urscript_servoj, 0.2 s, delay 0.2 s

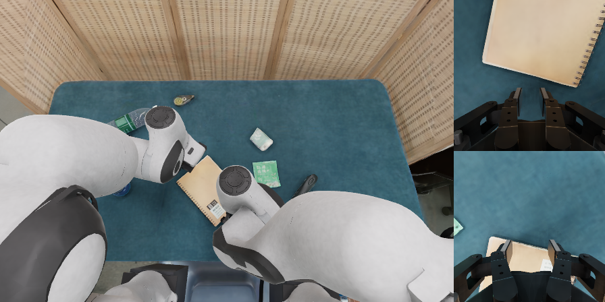R joints 21 5 19 -159 -8 161 121, 276 -8 44, -3 -4 -100, -88 48 0, 48. L joints -3 10 -6 -151 1 162 63, 427 181 48, 1 -1 -100, -89 46 -2, 24. Camera 150 15 867, 37 2 -93, 7 -100 0
servoj([0.3677, 0.0836, 0.3327, -2.7828, -0.1326, 2.8118, 2.1159]) # right
rq_move(112) # right
servoj([-0.0484, 0.1791, -0.1014, -2.6313, 0.0250, 2.8265, 1.0974]) # left
rq_move(183) # left

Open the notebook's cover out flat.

servoj([0.2514, 0.0905, 0.3485, -2.7966, -0.0699, 2.8989, 1.5833]) # right
rq_move(1) # right
servoj([-0.0618, 0.0795, -0.0529, -2.7490, 0.0043, 2.8276, 0.7719]) # left
